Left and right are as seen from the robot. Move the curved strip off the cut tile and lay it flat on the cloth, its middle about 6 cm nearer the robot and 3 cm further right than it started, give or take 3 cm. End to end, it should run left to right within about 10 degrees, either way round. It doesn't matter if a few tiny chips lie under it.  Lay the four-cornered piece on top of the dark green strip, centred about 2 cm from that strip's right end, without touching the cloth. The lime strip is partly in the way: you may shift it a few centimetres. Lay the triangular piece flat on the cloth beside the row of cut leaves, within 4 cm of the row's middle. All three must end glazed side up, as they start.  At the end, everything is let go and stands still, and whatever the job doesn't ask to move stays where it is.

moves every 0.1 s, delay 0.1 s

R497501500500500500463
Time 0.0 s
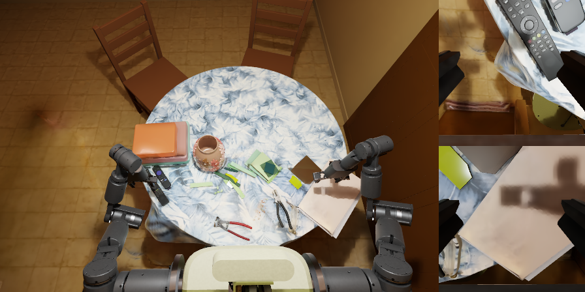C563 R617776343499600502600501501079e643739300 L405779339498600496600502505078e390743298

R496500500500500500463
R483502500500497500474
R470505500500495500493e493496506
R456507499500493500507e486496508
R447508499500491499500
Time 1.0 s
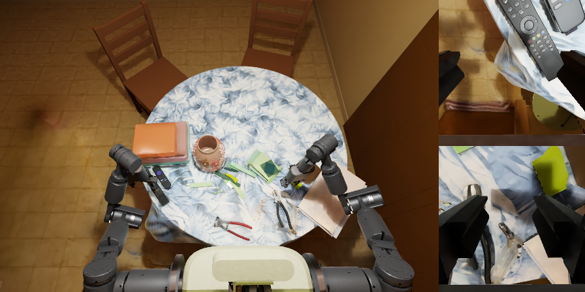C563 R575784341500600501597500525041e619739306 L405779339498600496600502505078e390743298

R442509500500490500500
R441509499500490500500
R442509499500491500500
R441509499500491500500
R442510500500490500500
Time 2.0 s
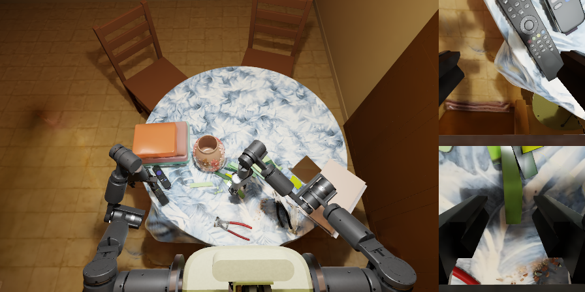C563 R518796339500600500583501555041e577728305 L405779339498600496600502505078e390743298

R498512501500499500500e504499502
R501508500e506498504
R502504501
R501502502
hold
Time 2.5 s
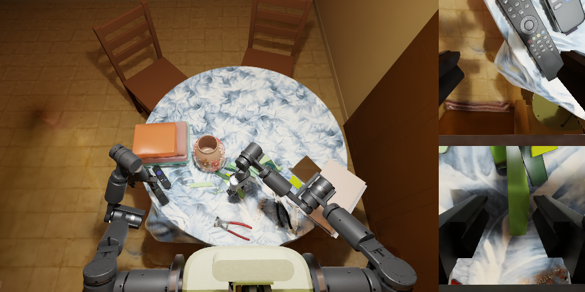C563 R516800339500600500582500557041e576727305 L405779339498600496600502505078e390743298

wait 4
R501501500
R502502500
R504506500
R505509500
R505509500
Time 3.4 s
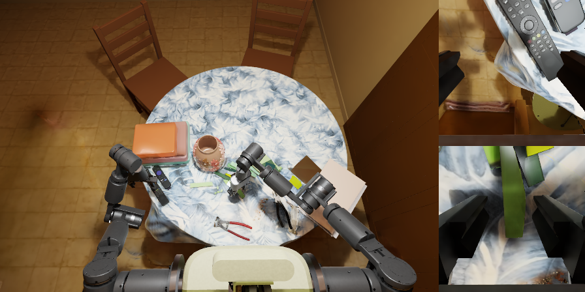C563 R518802340500600500583500556041e577728305 L405779339498600496600502505078e390743298

R505509500
R503506499
R502504499e506498504
R501502500e505497504
hold
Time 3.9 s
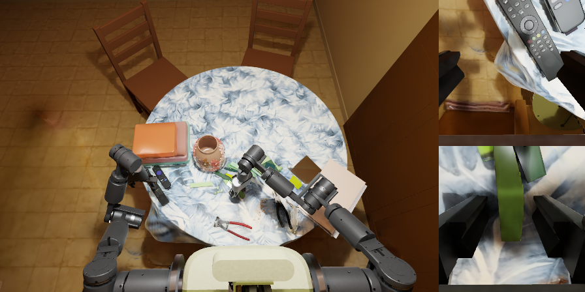C563 R519805339500600500582500557041e580730305 L405779339498600496600502505078e390743298

hold
hold
R500499500500499500473
R500498500500499500473
R500498500500500500481
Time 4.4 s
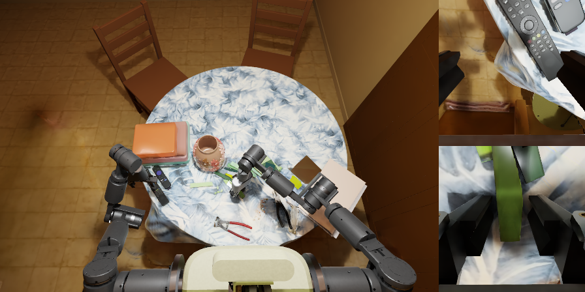C563 R519805339500600500582500557026e580729306 L405779339498600496600502505078e390743298

R500498500500500500493
R500495500500500500493
R500492501500500500493
R501489500500498500490
R501487499500496500490
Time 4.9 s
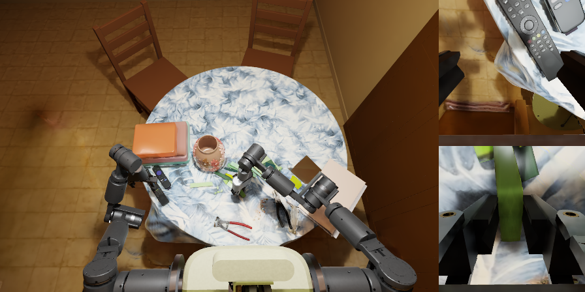C563 R520803339501600500582499557021e580728306 L405779339498600496600502505078e390743298

R506493492500482499490e509495506
R510498484499469498490e514498506
R513500481499464498490
R514500479499461498490
R513503481499466497490
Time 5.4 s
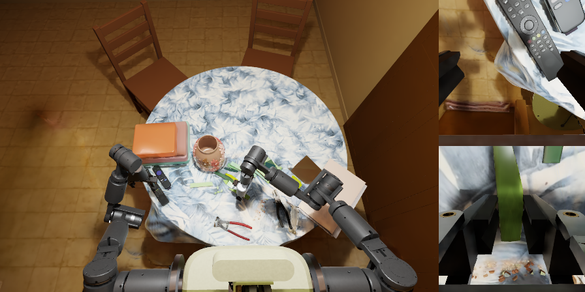C563 R524800333502600500545499589021e585728309 L405779339498600496600502505078e390743298

R510506484499471498490
R506508492499484499490
R503510498500497500490
R500508499
R500506499
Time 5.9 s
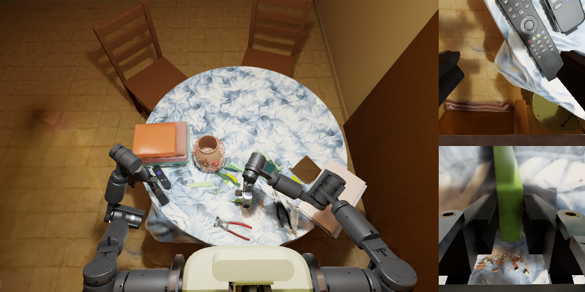C563 R527803327505600500512499599021e589729309 L405779339498600496600502505078e390743298

R500503500
hold
hold
hold
R500499500500499500514
R500499500500499499513
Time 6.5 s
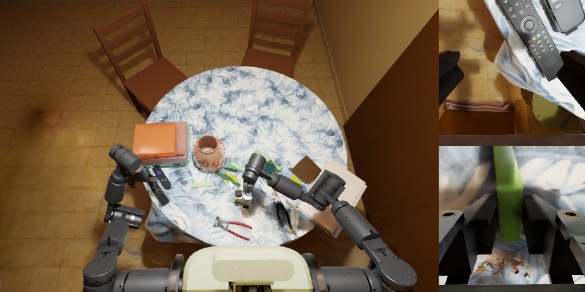C563 R527804327504600500512499599021e590730309 L405779339498600496600502505078e390743298

R500498500500500499511
R500497500
R499491502
R498484503
R486486514502506503500
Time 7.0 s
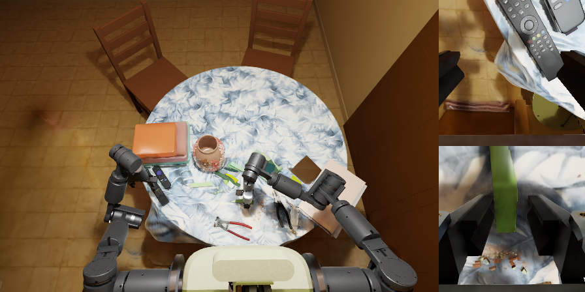C563 R528802328506600501512499599031e589729309 L405779339498600496600502505078e390743298

R474489525505511506500
R463492535508514508500
R456494542509517510500
R455495542509518510500
R454495542509518510500
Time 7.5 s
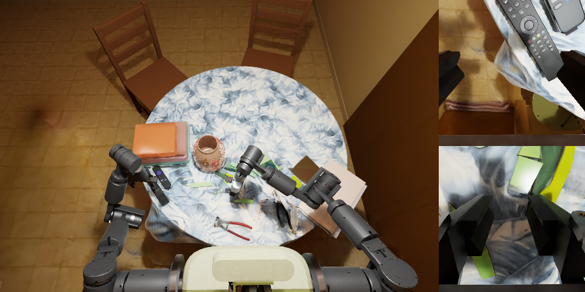C563 R510798345493599512538491592031e581724309 L405779339498600496600502505078e390743298

R465499531506513507492
R477503520504508505492
R488507510503504503494
R497511502
R500510499
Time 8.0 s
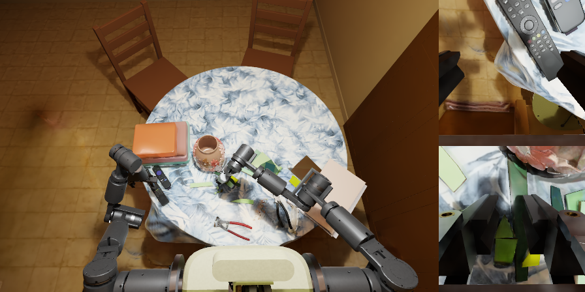C563 R497799357486596524555488582022e572720306 L405779339498600496600502505078e390743298

R500507499
R500503500e498496501
Re498495501
hold
hold
